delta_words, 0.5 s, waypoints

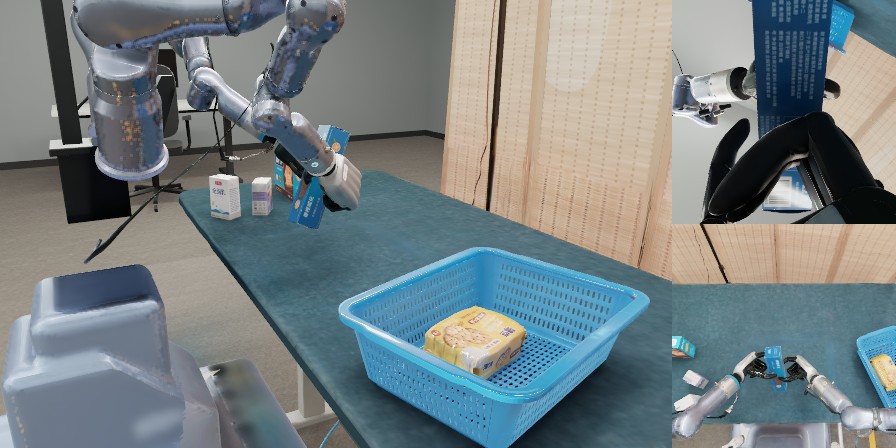R -37 261 1079, -48 10 87, 82 41 40, 41, tips -20 92 119, -34 127 135, -34 78 85, -46 79 69, -62 78 62. L -34 224 1102, 47 -11 -88, 81 44 38, 69, tips 24 86 126, 39 142 134, 37 79 83, 48 81 66, 63 82 57. Camera 414, 0 30 95, 100 0 0

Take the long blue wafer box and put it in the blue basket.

R right 40 up 19 near 78 tipnear 14 cw 7 tipright 1 close 41i500500500 L left 23 down 7 away 70 tipaway 13 cw 3 tipleft 3 open 7i500500500
